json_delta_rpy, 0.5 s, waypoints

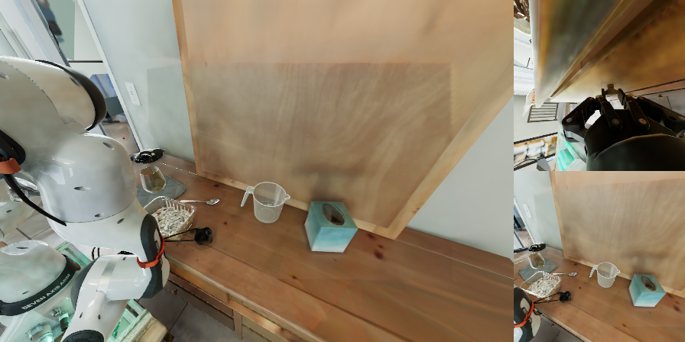R 192 -27 -129, 58 63 -51, 1 -63 -77, 34. Camera 77 -567 536, 75 34 -57, 45 -89 5

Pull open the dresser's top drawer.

{"arm": {"position": {"x": -50.1, "y": -2.8, "z": 0.5}, "rotation": {"roll": -8.8, "pitch": 7.9, "yaw": 12.6}, "grip": 0.00}}
